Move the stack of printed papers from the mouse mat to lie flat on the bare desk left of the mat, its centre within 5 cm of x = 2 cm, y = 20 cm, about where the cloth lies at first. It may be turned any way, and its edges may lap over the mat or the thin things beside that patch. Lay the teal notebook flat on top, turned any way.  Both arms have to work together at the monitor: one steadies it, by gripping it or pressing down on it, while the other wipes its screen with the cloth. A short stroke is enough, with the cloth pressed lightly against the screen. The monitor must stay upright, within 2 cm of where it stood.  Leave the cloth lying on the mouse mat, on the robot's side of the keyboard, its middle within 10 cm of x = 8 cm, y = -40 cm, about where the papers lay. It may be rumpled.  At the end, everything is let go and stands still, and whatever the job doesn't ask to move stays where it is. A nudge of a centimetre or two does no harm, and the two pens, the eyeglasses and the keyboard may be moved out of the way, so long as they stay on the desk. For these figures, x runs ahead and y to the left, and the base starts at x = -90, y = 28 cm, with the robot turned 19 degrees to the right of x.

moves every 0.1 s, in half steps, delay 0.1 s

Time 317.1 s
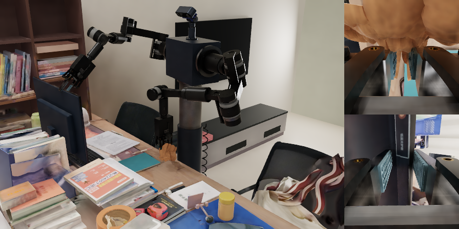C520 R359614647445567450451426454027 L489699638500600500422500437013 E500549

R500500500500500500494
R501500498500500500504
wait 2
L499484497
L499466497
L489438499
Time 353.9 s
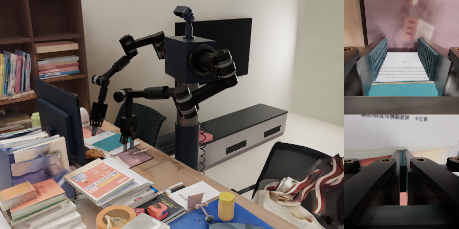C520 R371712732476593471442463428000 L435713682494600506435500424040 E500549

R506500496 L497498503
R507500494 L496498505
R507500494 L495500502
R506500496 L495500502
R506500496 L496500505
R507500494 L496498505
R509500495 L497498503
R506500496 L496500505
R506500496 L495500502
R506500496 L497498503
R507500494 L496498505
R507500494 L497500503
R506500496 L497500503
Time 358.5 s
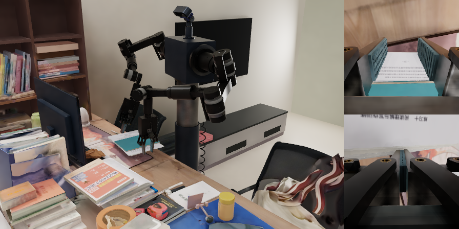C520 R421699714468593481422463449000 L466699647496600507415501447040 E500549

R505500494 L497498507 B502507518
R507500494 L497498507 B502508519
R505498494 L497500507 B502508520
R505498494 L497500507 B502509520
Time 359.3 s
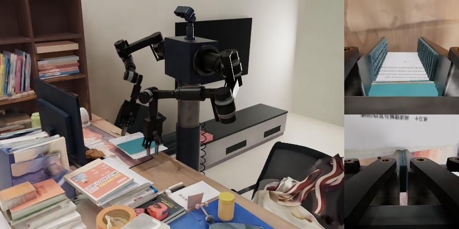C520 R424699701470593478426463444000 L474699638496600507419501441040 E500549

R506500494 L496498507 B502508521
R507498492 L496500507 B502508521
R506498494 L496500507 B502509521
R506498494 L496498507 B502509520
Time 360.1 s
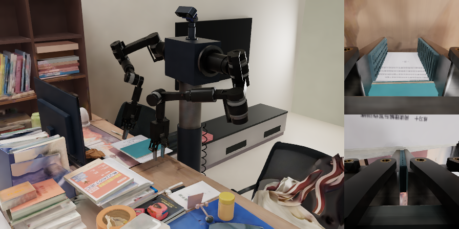C520 R428699689472593476431463438000 L483699629495600506424501435040 E500549

R509500494 L496498507 B501508520
R508498496 L496500507 B501509520
R506498494 L497500505 B501506515
R506498495 L495498507 B501504509
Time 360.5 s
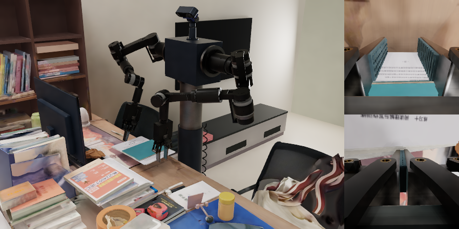C520 R430699682473593475433463436000 L487699625495600506426501432040 E500549

R506498495 L495498507
R506500495 L495498507
R508500496 L494498505
R509498494 L494498505
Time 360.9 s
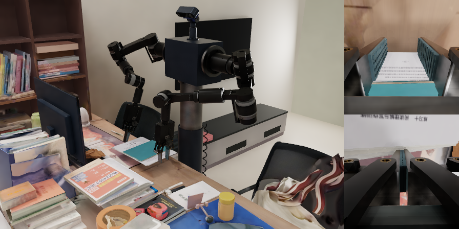C520 R431699681473593475434463435000 L488699624495600506427500432040 E500549

R518500481 L506500492
R531504470498502499500 L517502480502502501500
R552508451 L533504457502504501500
R568508435498502499500 L548508439502506501500
R577508429 L554510430
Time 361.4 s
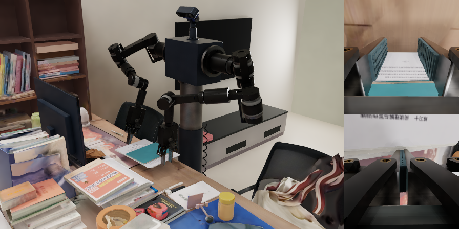C520 R439700672472593475432463437000 L495700615495600507425500434040 E500549

R580510425498502499500 L556508427502504501500
R580510425 L556508427
R582508426498502499500 L556510427502504501500
R566514441 L545514444
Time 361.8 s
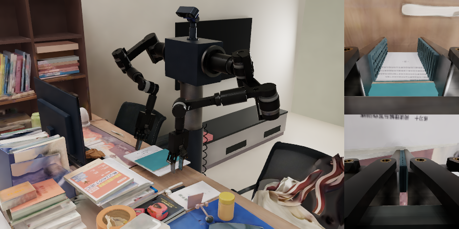C520 R454703657471593476430463439000 L508702598495600507423501436040 E500549

R554518455 L531516460500504500500
R534524470 L517522480
R520526482 L507526493
R513528492 L500526500
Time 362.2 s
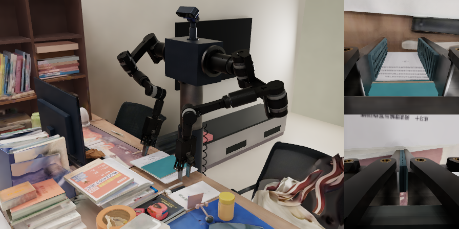C520 R460708651471593476430463439000 L514707591496600507423501437040 E500549

R509526494 L497526505
R508514496 L495514507
R508502496 L495502507
R506500495 L494498505
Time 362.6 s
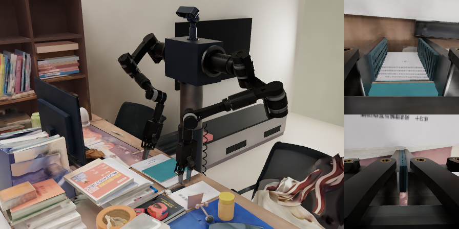C520 R461712651471593476430463439000 L515711591496600507423501437040 E500549

R506500495 L495498504
R506498495 L497500505
R506498495 L495500507
R506500495 L495498507
R506500495 L497498505
R506498495 L495500504
R506498495 L494500505
R506498495 L495498507
R506498495 L495498507
R506500495 L495498504
R502500501 L501498498
R497498508 L507498493
R492498511 L510498490
R489498512 L511498488
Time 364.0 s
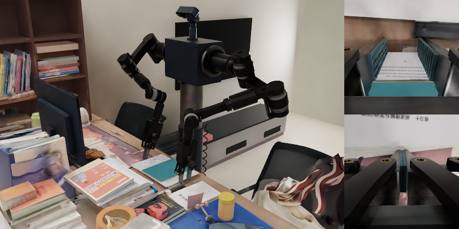C520 R462711652473593475431463438000 L515710591495600508422501438040 E500549

R490482510 L509474487
R491466509 L507452490
R481442506 L501426481497498500510
R469422505 L499404470497500498510
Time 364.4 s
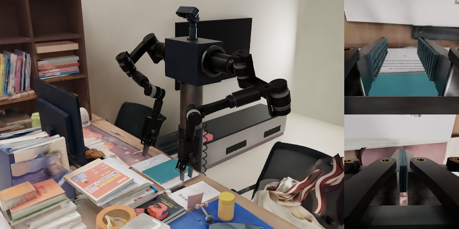C520 R460704654473593474431463438000 L516700588494600507422500438042 E500549

R444410502 L493388458493500495524
R427404499 L489380450492500494519
R415426496495518497514 L491388454493500495526
R414448493491534491510 L490396459492500497516
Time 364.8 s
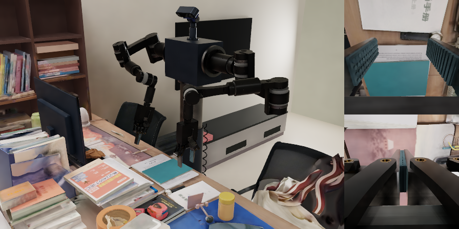C520 R446686654473593474427463443001 L515676579499600503422501438069 E500549

R415466491489548487522 L491426471494500498515
R417478492487558483515 L494450481497500498508
R415486491487558483526 L499478492500500497506
R411490491487558483518 L498494499
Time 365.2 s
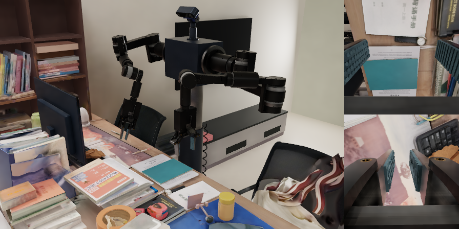C520 R428681652474594477407470481026 L514664574500600500422500437082 E500549

R409492489486560482527
R411492491486560482518
R413492492487558484527
R411492491487558484518
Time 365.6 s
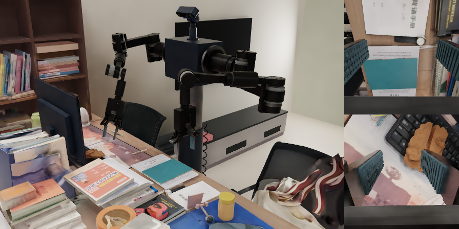C520 R409679650477595478405483528056 L514664574500600500422500437082 E500549

R418492491488554486524
R430492492488548486515
R453494494493532490515
R469496495496520495508
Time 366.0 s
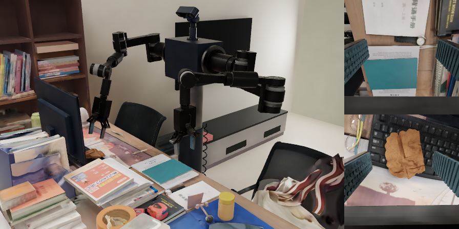C520 R393678649478595479420495560078 L514664574501600500422501438082 E500549

R487498498497510498506
hold
hold
hold
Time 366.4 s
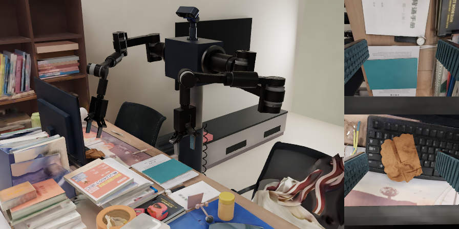C520 R392678649478595478423497563081 L514664574501600500422501438082 E500549

hold
R500516500501496498500
R500532500501490498500
R499562504501484496500
R501584506502476494500
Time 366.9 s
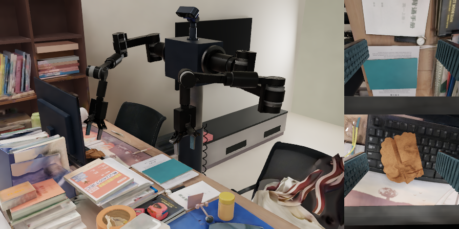C520 R392684648482596477418498557081 L514664574501600500422501438082 E500549

R498584503502480494500
R497574498501488496500
R497566493
R497560490
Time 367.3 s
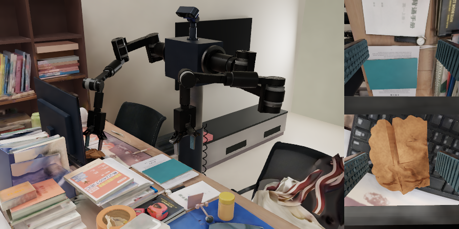C520 R390701648487596476412500548081 L514664574501600500422501438082 E500549

R498548489
R497540490
R501522496500500500494
R501506498500500500489
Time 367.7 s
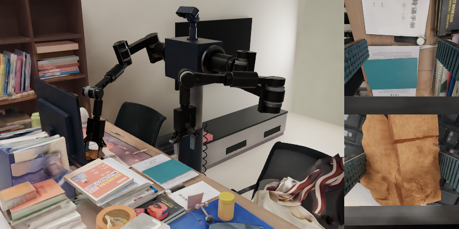C520 R390708646487596475412500548085 L513664574501600500422501438082 E500549

R502498501500500500488
R500492503500500500488
R500486500500500500488
R497488500500500500494
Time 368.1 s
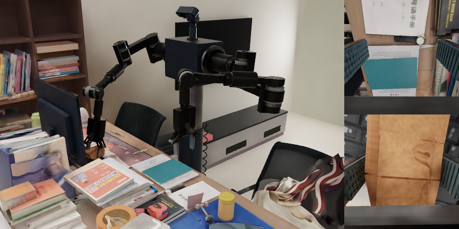C520 R390707647487596476412500548065 L513664575501600500422501438082 E500549

R499492502500500500488
R500492500500500500488
R500494500500500500494
R500496500500500500488
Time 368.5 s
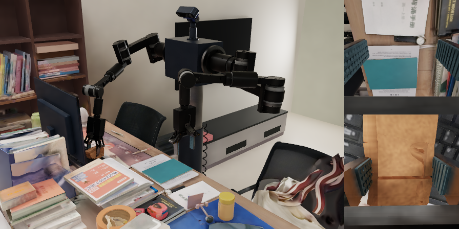C520 R390706647487596476412500548054 L513664575501600500422501438082 E500549

R500498500500500500494
R499498502500500500494
R499500502500500500494
R500500500500500500504
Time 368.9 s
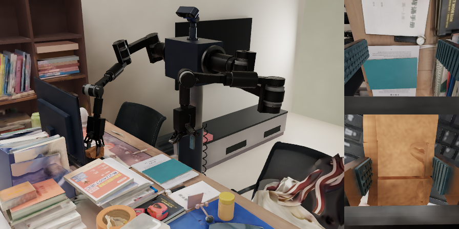C520 R390705647487596476412500548054 L513664575501600500422501438082 E500549

hold
hold
hold
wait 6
R501484506
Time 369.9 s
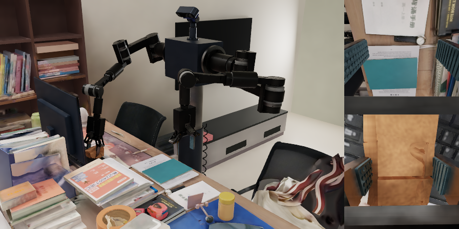C520 R390705647487596476412500548054 L513664575501600500422501438082 E500549

R501468508
R499442529
R500424549
R487446584
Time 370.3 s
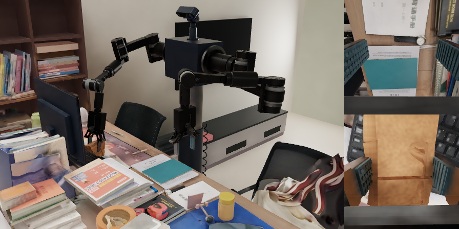C520 R392694652487596476412500547054 L514664574501600500422501438082 E500549

R479472615
R474492629
R472500628
R473500628
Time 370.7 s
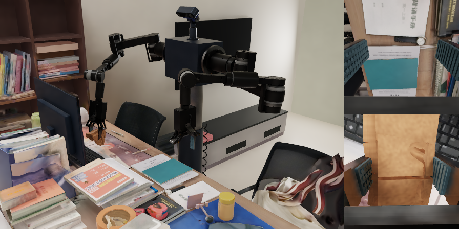C520 R388690677487596476412500547053 L514664574501600500422501437082 E500549

R474502626
R475504625
R476506623
R479518598
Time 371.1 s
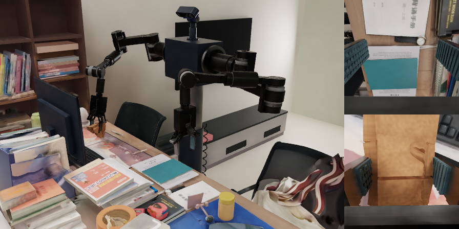C520 R383691704487596476412500547053 L514664574501600500422501438082 E500549

R481528575
R489536553
R491540540
R494546530
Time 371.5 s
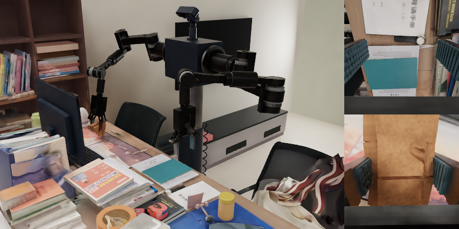C520 R380698716487596476412500548053 L513664575501600500422501438082 E500549

R493550524
R496544517
R496538517
R499520509500500500531
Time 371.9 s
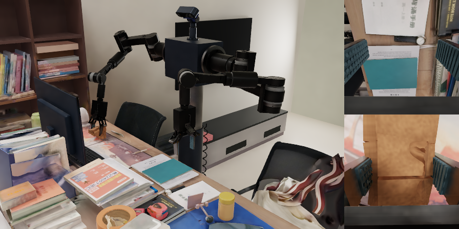C520 R379707720487596476412500548053 L513664575501600500422501438082 E500549

R502506501500500500531
R500502500500500500525
R500502500500500500508
hold
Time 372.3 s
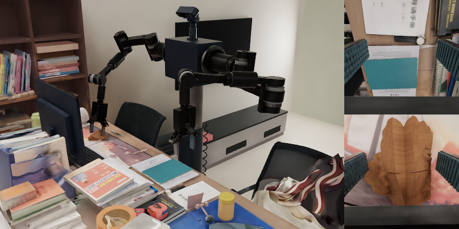C520 R379708721487596476412500548083 L513664575501600500422501438082 E500549

hold
hold
hold
hold
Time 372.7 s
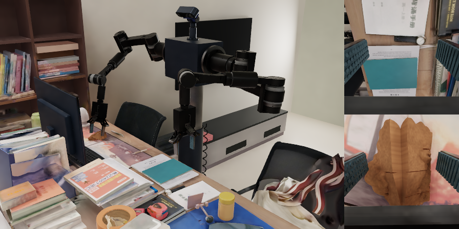C520 R379708721487596476412500548083 L513664575501600500422501438082 E500549

hold
R502484504
R504468508
R504448515
R505432521
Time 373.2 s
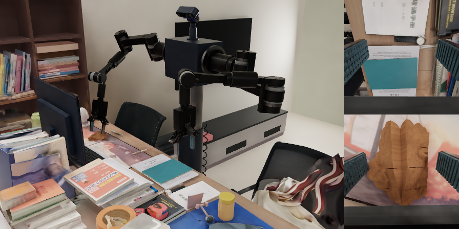C520 R380702722487596476412500548083 L514664574501600500422501438082 E500549

R506418526
R504406532
R502406536
R501412533
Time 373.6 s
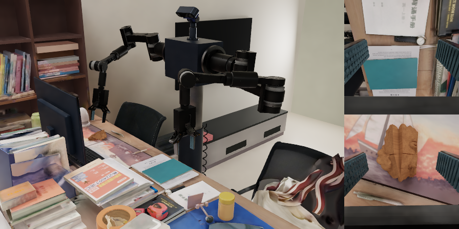C520 R381683729487596476412500548083 L514664574501600500422501438082 E500549

R499434526
R497456518
R500480507
R499496502
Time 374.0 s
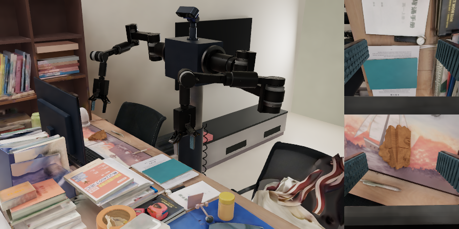C520 R381673733487596476412500548083 L513664575501600500422501438082 E500549

hold
hold
hold
hold
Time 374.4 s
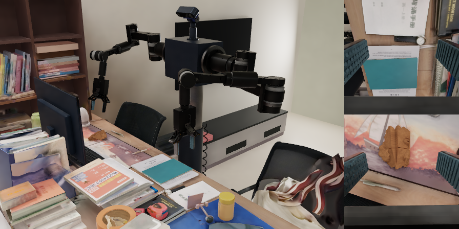C520 R381673733487596476412500548083 L513664575501600500422501438082 E500549

hold
hold
hold
hold
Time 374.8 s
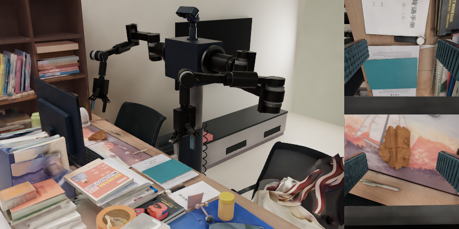C520 R381673733487596476412500548083 L513664575501600500422501438082 E500549

hold
hold
hold
hold
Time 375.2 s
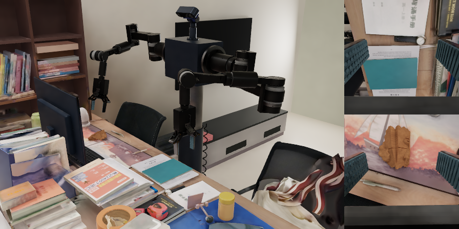C520 R381673733487596476412500548083 L513664575501600500422501438082 E500549

done
